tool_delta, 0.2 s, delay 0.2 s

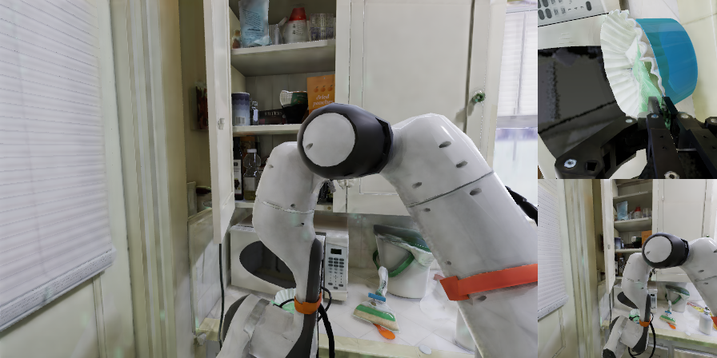R 30 500 722, 33 26 91, -27 95 -17, 4. Camera 561, 0 11 99, 100 0 0

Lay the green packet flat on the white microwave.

R502475487500499500496
